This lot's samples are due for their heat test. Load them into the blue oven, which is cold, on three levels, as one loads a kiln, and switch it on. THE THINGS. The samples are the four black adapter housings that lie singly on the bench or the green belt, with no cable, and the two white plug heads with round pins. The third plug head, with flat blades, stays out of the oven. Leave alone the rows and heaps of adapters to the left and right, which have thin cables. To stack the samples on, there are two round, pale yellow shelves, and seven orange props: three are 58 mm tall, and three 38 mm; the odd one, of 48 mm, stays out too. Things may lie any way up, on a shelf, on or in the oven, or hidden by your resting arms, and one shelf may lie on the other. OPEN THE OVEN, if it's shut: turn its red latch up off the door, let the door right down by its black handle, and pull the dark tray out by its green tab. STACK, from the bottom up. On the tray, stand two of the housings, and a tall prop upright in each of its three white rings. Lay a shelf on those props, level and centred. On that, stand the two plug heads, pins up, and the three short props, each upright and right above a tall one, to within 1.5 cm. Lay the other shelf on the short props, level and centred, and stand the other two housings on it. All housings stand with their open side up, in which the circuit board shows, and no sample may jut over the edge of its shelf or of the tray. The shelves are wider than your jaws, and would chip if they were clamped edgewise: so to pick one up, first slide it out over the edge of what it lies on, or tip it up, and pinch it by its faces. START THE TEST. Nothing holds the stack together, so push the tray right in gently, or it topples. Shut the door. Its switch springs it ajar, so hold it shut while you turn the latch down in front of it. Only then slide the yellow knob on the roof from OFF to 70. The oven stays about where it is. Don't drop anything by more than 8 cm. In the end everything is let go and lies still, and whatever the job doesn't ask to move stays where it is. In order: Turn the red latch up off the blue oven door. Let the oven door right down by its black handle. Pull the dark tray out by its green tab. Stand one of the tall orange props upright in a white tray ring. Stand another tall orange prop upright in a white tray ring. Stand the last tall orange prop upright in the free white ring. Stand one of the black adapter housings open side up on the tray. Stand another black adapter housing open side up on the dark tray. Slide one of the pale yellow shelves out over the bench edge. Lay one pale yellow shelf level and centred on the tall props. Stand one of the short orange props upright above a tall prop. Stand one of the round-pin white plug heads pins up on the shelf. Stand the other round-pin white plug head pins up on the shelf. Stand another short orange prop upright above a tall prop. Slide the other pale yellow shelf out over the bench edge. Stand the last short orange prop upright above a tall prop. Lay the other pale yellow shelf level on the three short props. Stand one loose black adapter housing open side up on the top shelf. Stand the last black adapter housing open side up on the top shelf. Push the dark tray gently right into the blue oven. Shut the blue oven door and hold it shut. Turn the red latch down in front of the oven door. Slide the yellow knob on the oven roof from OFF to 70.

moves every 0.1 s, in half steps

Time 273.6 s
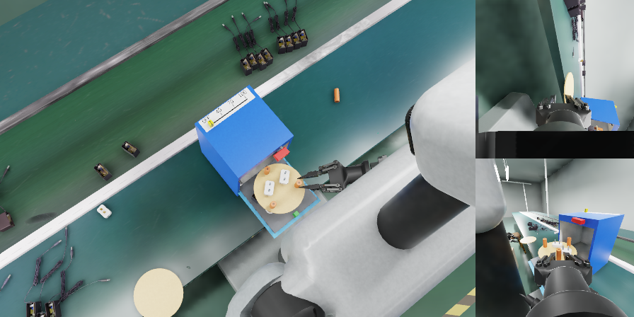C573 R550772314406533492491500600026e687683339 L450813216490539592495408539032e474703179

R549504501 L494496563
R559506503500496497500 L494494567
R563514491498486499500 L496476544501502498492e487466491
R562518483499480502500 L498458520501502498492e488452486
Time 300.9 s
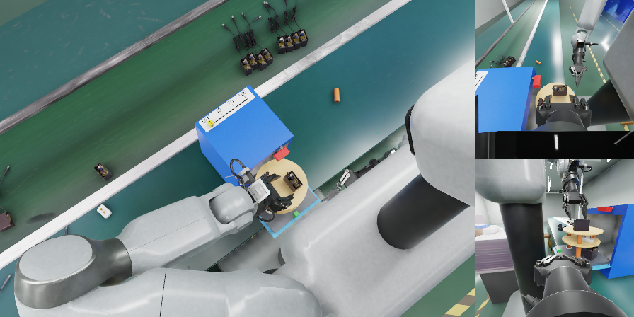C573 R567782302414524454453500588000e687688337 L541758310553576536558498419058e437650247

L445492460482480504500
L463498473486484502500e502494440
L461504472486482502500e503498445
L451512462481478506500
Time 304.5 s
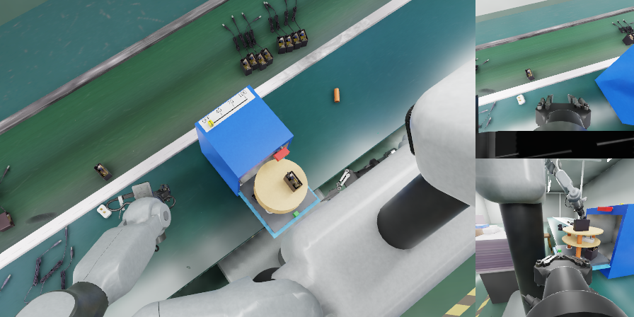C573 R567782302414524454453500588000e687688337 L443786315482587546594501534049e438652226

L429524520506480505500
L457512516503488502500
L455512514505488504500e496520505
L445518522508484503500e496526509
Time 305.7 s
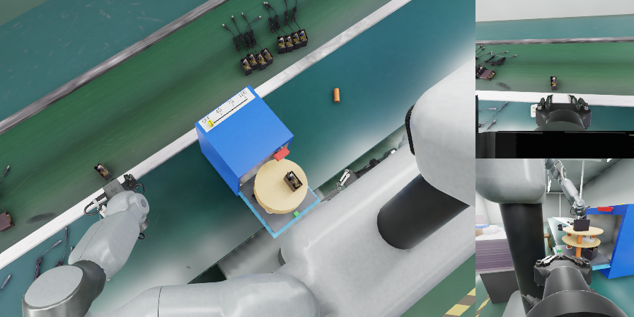C573 R567782302414524454453500588000e687688337 L414796323462580547579501562049e436663235

L466510513506492502500
L473506510503492502500
L482506512503494502500
L486502512
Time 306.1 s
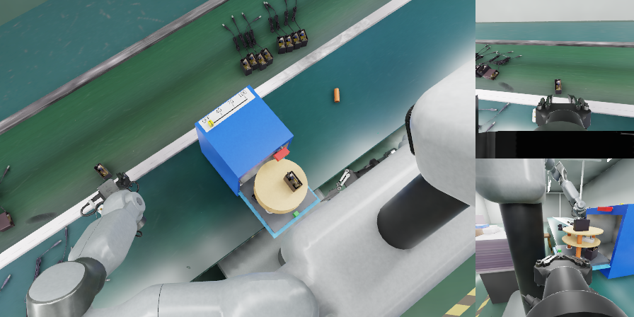C573 R567782302414524454453500588000e687688337 L407798324458578547574500567049e436666236

L487504508503496500500
L487502511
L487504511503496502500
L487504511
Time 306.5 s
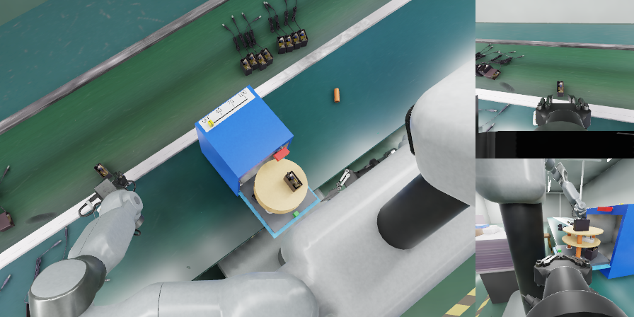C573 R567782302414524454453500588000e687688337 L404799325456577547572499569049e436668237

L497502508
L500498507
L503498507
L503498507
L503498507
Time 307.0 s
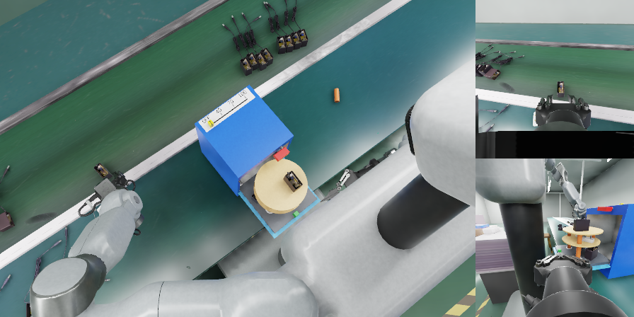C573 R567782302414524454453500588000e687688337 L404799325456576547572499569049e436668238

L502498504
hold
hold
L488514513
L478526524
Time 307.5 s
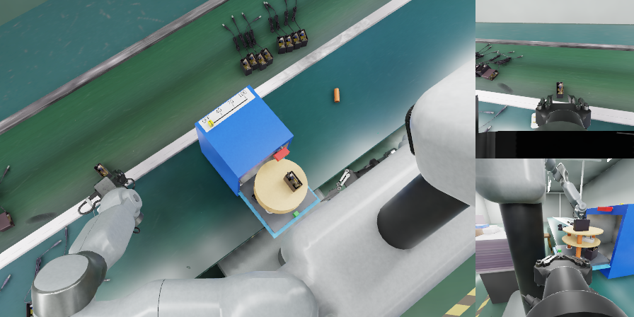C573 R567782302414524454453500588000e687688337 L403801327456576548573498569049e436669240

L479522519
L479518512
L482518512
L483516513
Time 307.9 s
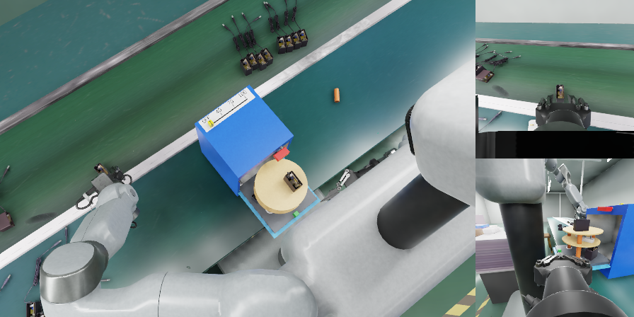C573 R567782302414524454453500588000e687688337 L399805331456576547572499569049e436672245

L486512509
L491508506
L491508506
L493510507
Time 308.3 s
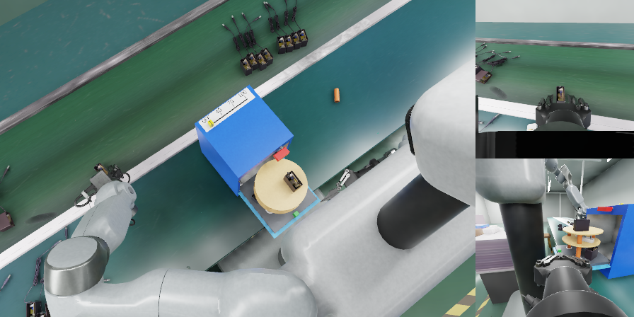C573 R567782302414524454453500588000e687688337 L398806333456576547572499569049e437674248

L490510507
L491510506
L493504503500498500466
L497502500500498500466e500508493
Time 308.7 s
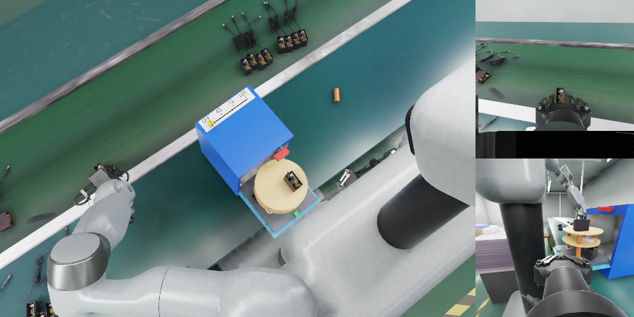C573 R567782302414524454453500588000e687688337 L397808334456576547572499569032e437675249

L500500500500500500476
L498502496500500500489
L496500495500500500489
L498500496500500500489
L498500496
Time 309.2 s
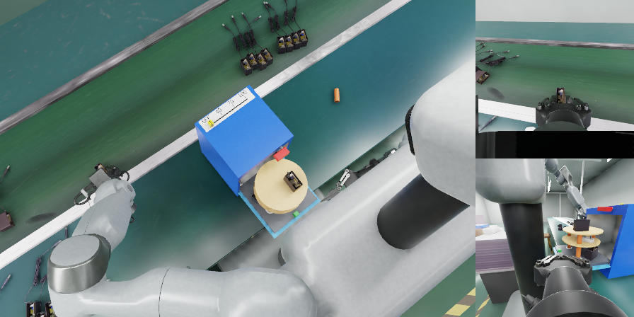C573 R567782302414524454453500588000e687688337 L397808334456576547572498569026e437676248

hold
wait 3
L500482500
L500464500
L510442503500504500490
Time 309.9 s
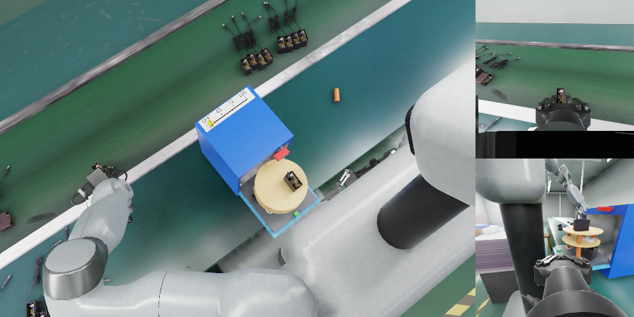C573 R567782302414524454453500588000e687688337 L396803333456576547572499569026e437673245

L524434500498510499490
L524444500498510499490
Re506504485 L543462494496516499490e499478457
Re506504482 L564474487494524498490e501484451
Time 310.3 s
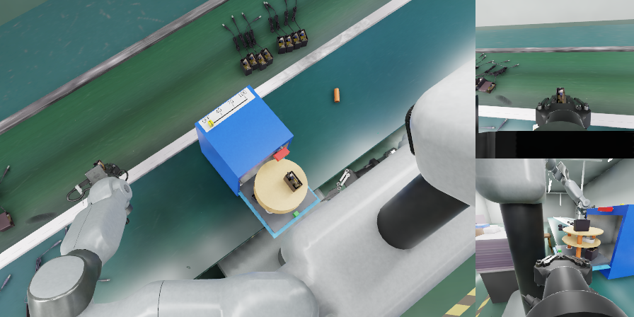C573 R567781302414523454452500588000e687688336 L403793332461578549579501561026e436666238

L568476487495524496490
L569478490495524496490
L574484487494526498490
L569488486494524498490
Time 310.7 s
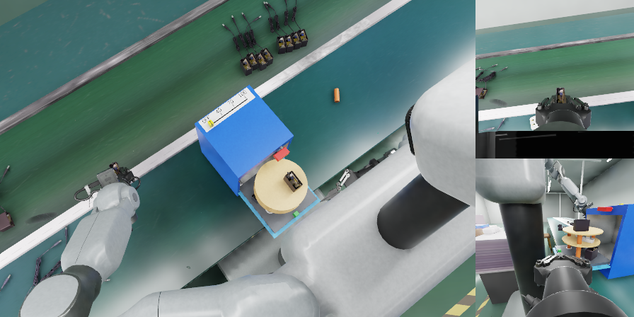C573 R567782302414523454453500588000e687689335 L414790329470580552588503548026e436663231

Re506506482 L571486484495524496490
Re508506479 L572484483495526496490e505494462
L567488482495524496490e507498463
L569484486495524496490
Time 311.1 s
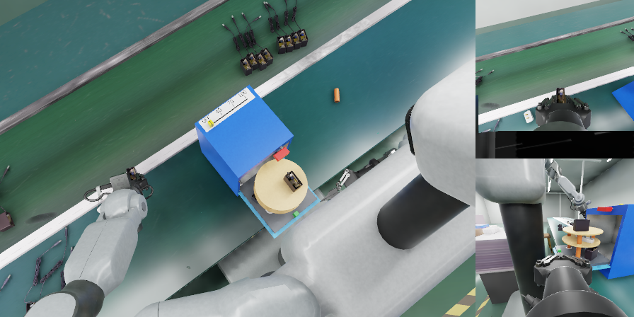C573 R567782302414523454453500588000e688689333 L429787325482583552596503529026e437661224

L571480487495526496490
L569484483495524496490
Re505506479 L567486479495524496490
Re506506477 L570482479495524496490
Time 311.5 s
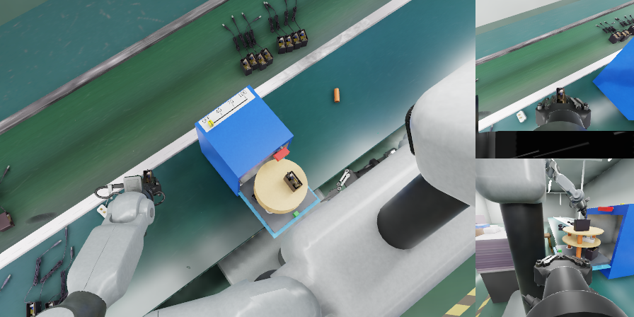C573 R567782302415524454452500588000e689690331 L442784321492585551599502512026e439659219

L570482479497524498490e509502464
L572482478498524496490e510506463
L571480477496524495490
L571476477496526495490
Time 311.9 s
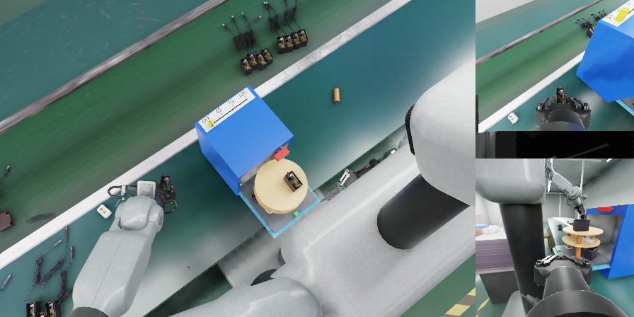C573 R567782302414523454453500588000e689690330 L456780316503587549600500494026e441659212

Re506508475 L544486487500514497490
Re507508473 L543486484500514497490
L556482477498522496490
L570476474498524496490
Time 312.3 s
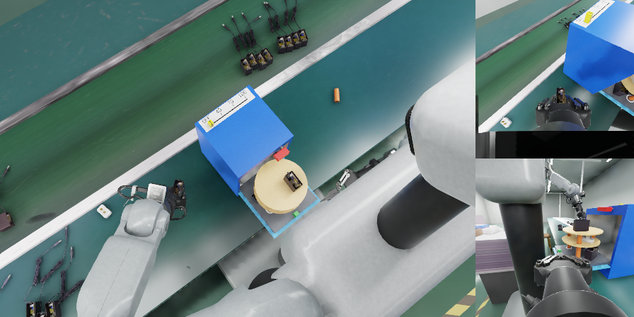C573 R567782302414523454453500588000e690691327 L466777311512587547598498480026e442659207

L542484486500514497490
Re505508476 L545482486500514497490
Re505508472 L554480477500520497490
L571474473499524494490
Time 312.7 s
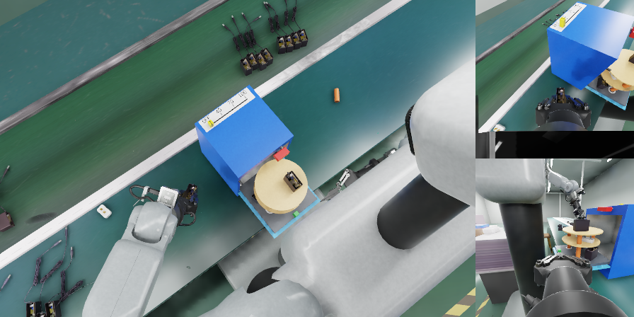C573 R567782302414523454453500588000e690692324 L476773307519588544594496467026e444660203

L544484483500514497490e505492489
R499504494 L543482484501514496490
R495508489e504518464 L555476475501520496490
R495510486e503522458 L566472474501522496490
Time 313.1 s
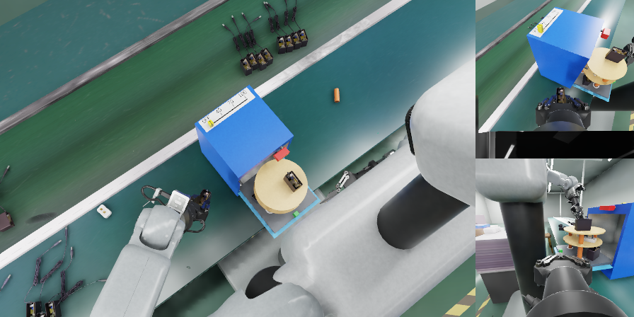C573 R567782300415523454452500588000e690694322 L486769302527587541589494456026e447661198

R496506495 L543482484502514497490
R492512487 L543482484502514497490
R486520478 L556476477504516495490
R480522473e493538451 L570470474504520495490
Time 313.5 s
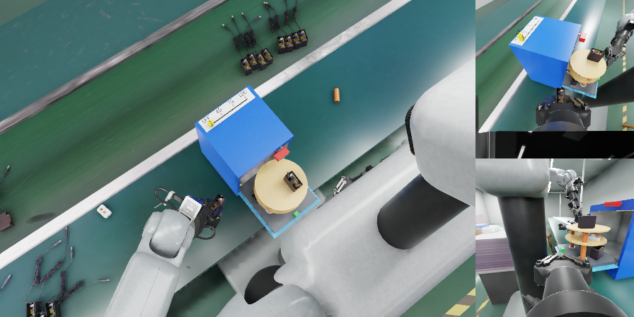C573 R565785297415524454452501588000e690698316 L496765298533586539584493446026e450664193

R484512484e496528458 L545480486502512497490e513514482
R478510486 L546478491504512495490
R474516481 L557474489505516496490
R467518474 L571470487506520495490
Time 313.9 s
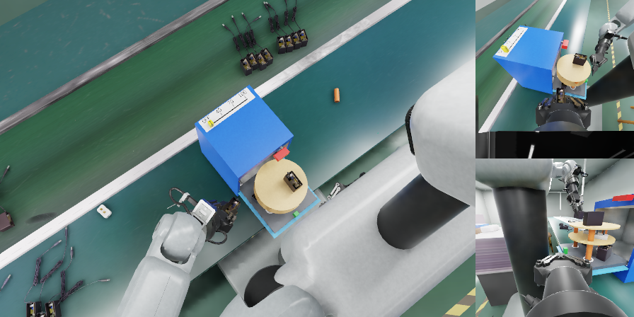C573 R561788292415524454452501588000e688703310 L506761296539584538577492437026e451666191

R476512485 L547480492504514495490
R477506491 L546482504505512496490
R475510490e488524469 L559478513508516496490
R472508485e486528465 L573474511508520496490
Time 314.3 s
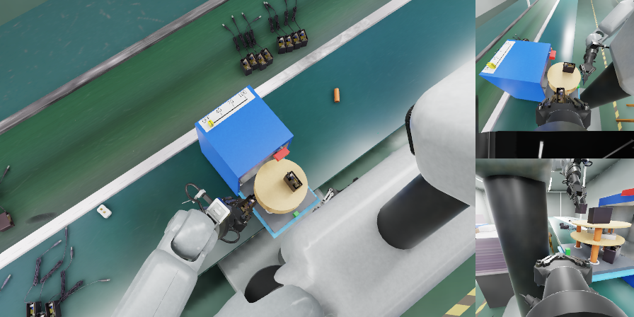C573 R556790289415524454452501588000e686708306 L517756297545581538570493429026e447660199

R474506491 L568482525508520496490
R479504495 L563488536510518497490
R484504496 L551496535508516499490
R491502496 L530498519504510498490
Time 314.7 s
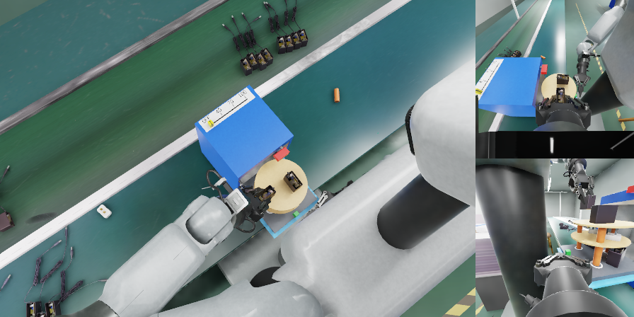C573 R552791288414523454453501588000e684711303 L528754303551578537562497422026e439652219

L523504516503506500490
L525508520504506498490
L527510517504506498490
L518510516
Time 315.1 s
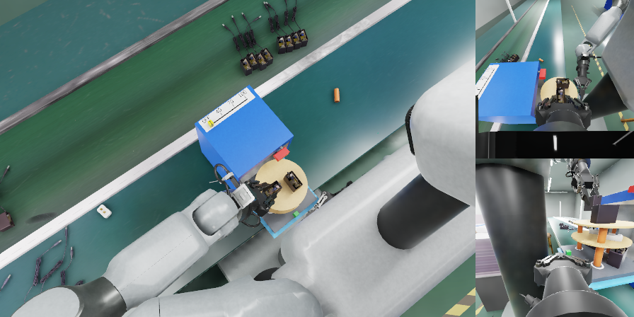C573 R552791287414523454453501588000e684711303 L532756307552577537559498420026e438652229

L516506512501504498490
L510506507
L505512506
L505514504
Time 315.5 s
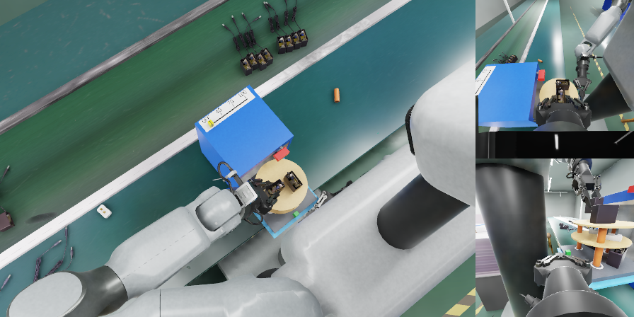C573 R552791288414523454453500588000e684712303 L534758308553576537558498419026e437652234

Re499502487 L505514504
Re499502487 L505512504
L505508504
L502502504
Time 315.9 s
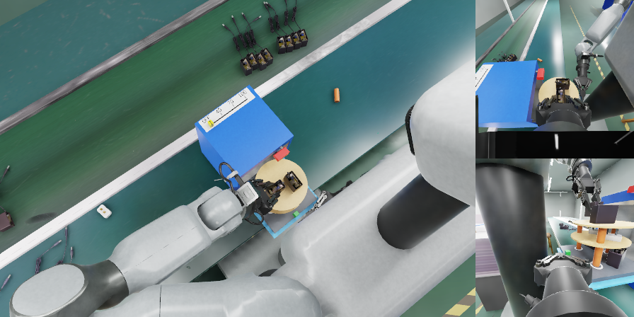C573 R552791288414523454453500588000e684712301 L535760308553576536558498419026e437654236

hold
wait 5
L500504500
L500510500
L500514500
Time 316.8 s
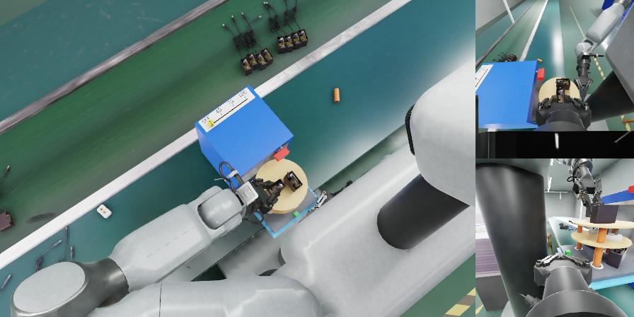C573 R552791288414523454453500588000e684712301 L535760309554576537558498419026e436654237

L501514498
L500510497
L500508497
L498506499499498502514
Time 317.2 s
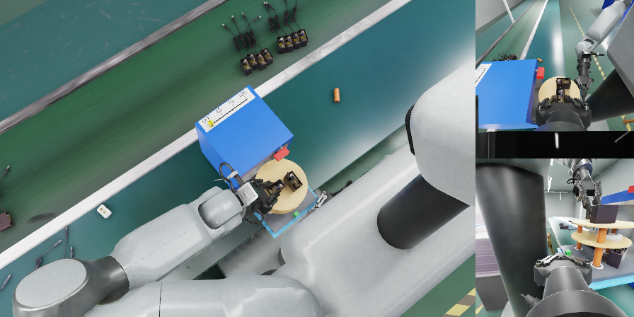C573 R552791288414523454453500588000e684712301 L535762309553576537558499419027e436655238

L500504497499498502510
L501502496500500500507
L502502497
L502502497
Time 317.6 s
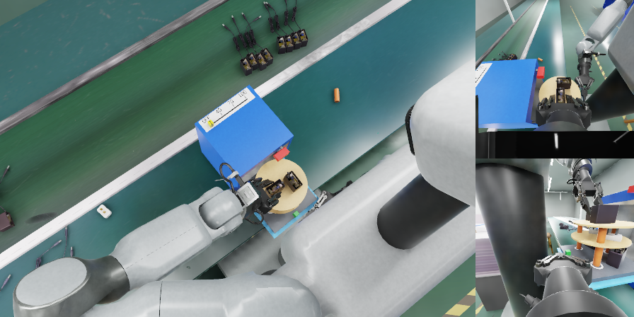C573 R552791288414523454453500588000e684712301 L535762309553576537558499419035e436655238

hold
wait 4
L492486494
L485474489
R496502505 L481458489502500497500
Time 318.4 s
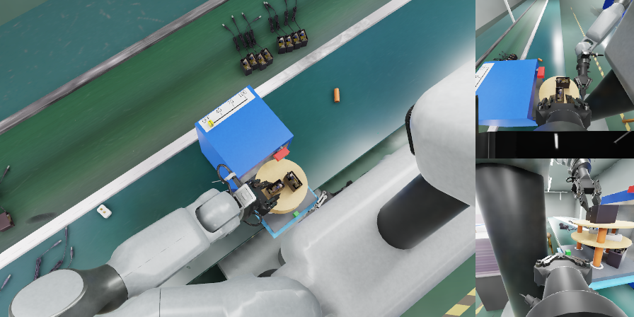C573 R552791287414524454453501588000e684712301 L533759307554576537558498419035e437654232

R493502510501500496500 L481446489505500494500
R491500513 L489440502512494487500
R488492513503500500500 L499440512518492478500
R491496513504500498500 L508450520519486477484
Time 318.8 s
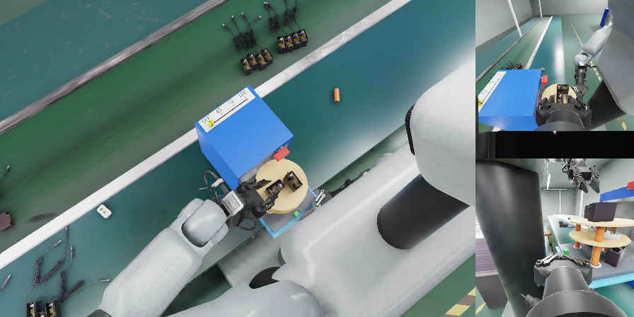C573 R551792289415526454453502588000e684712302 L532748308560565546561498421033e441655213

R489496512 L508458533519478477484e521540434
R491496513504500498500 L513466537518476478469e511534464
R489496515 L514472542518476481477
R483494520504506495500 L516478543518474481488
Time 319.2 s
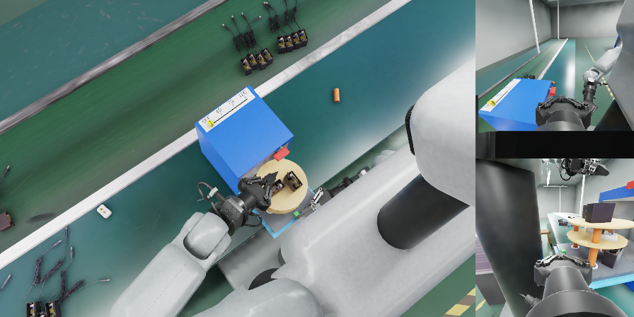C573 R550792291416530455453501588000e684712302 L534741317558548565575499434000e442661207

R481496526505510494500 L517484542517474483500
R477492532505514494500 L515494538516476484500
R474494533506518492500 L513498537517476487500
R471494533506520492500 L508506533514476491500
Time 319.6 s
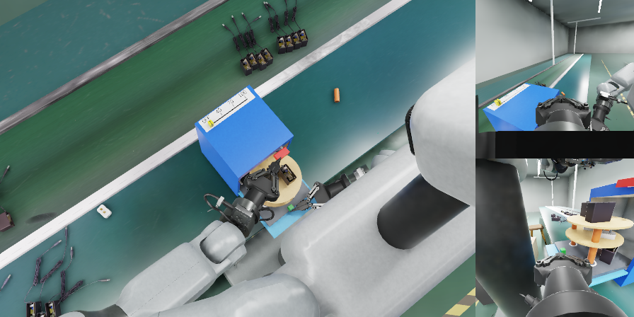C573 R546793297414537465463501593000e684712300 L536739326548533581586498450000e439666219

R472492532503520492500 L506508529513478492500
R472492532502518494500 L504512522510484493500e493548547
R471490533502518497500 L504512515508490496500e499542532
R473490535503520500500 L500508510504494498500
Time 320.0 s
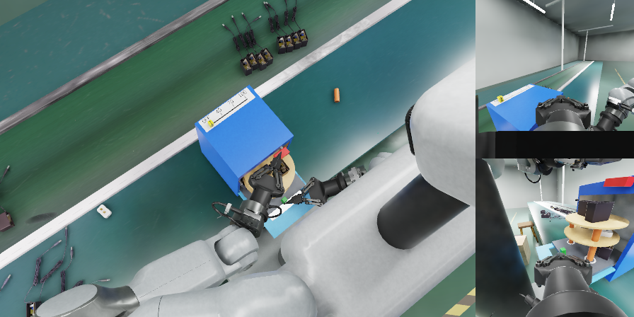C573 R541793303412542477475501597000e683713295 L536741329540526588591498459000e437673228

R473490535502520501500 L502502504
R474492533500520503500 L499500504
R473494535500520503500 L498498503
R474494533502520501500
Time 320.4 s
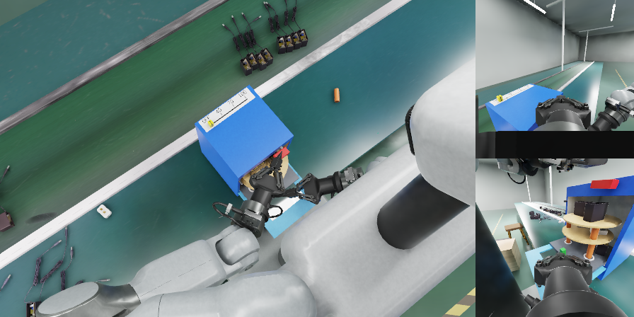C573 R537793309410542489488501599000e681715289 L536741330540526588591498459000e437674229

R474494533502520501500
R472492532499520502500
R472492532499518502500
R474492533500518503500
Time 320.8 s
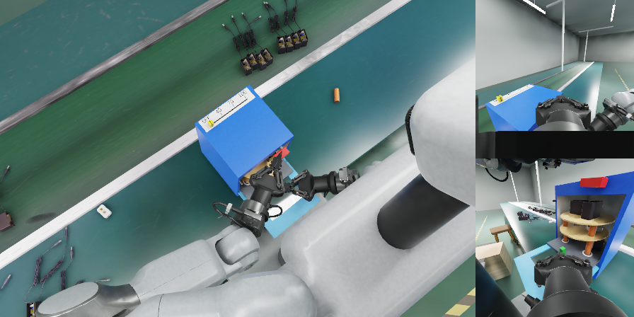C573 R533793315410543500501501600000e677717282 L536741330540525588591498459000e437674229

R471492536502520504500e474518461
R473492535500520503500e472520460
R474494533499520502500
R480494525502512501500
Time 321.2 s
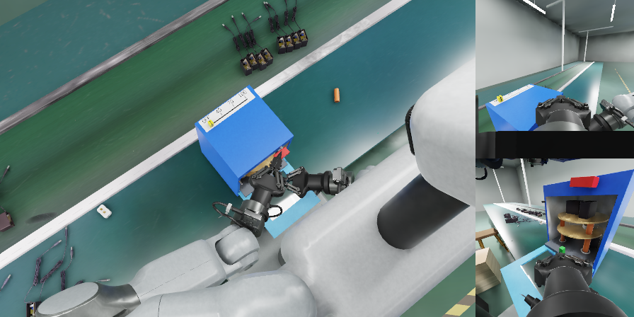C573 R529793320410543511513501599000e673720276 L536741330540525588591498459000e437674229

R482492522502510501500
R485492521502510501500
R483492520500510503500
R486492517500508503500
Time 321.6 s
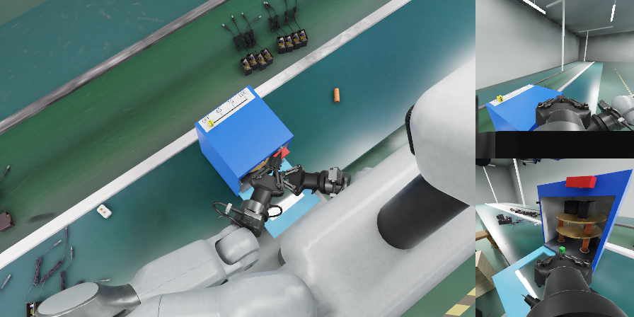C573 R526793323411543517519501598000e670722273 L536741330540525588591498459000e437674229

R487492515502508501500
R488494516502508501500
R488492513500506503500
R488492513500506503500
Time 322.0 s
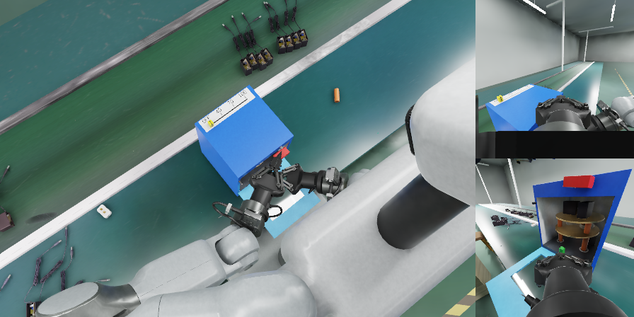C573 R525793325412543520523501597000e668723271 L536741330540525588591498459000e437674229

R489494515502506501500
R492494511e499506512
R495494506e504504515
R498494503
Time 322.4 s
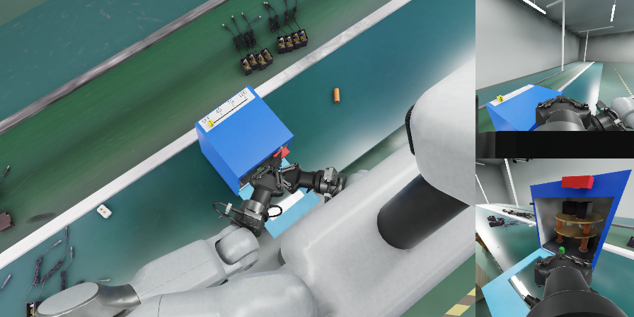C573 R524792326412543523526501597000e668724272 L536741330540525588591498459000e437674229

R498496503
R496496502
R496496502
R498496503
R499498504
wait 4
R515494496500498503500
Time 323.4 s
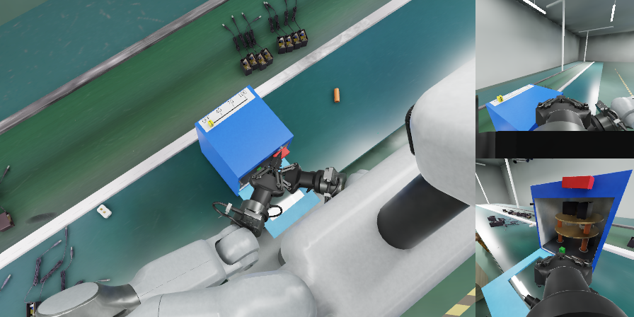C573 R524792326412542522525501597000e669723273 L536741330540525588591498459000e437674229

R531490488500494503500
R559494483500488503500
R574500477499482504500
R566508484500484500500
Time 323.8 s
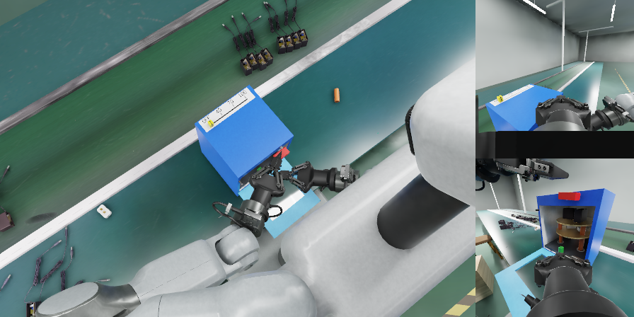C573 R532788325408536517519501598000e676717276 L536741330540525588591498459000e437674229

R569514486500484500500
R575506485500482503500
R577516489500484500500
R574518489499482502500
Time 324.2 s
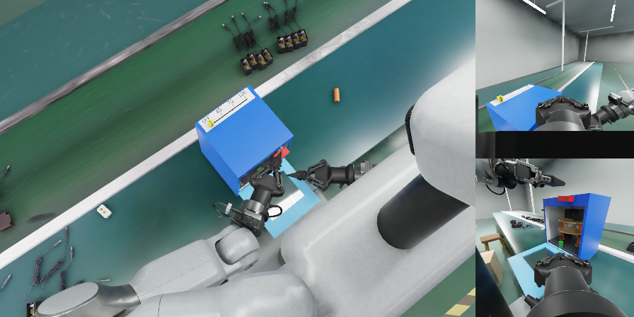C573 R545788324406532506507501600000e684708285 L536740330540525588591498459000e437674229

R580522488499480502500
R576524493500482500500
R571532490501488498500
R573540488498490499500
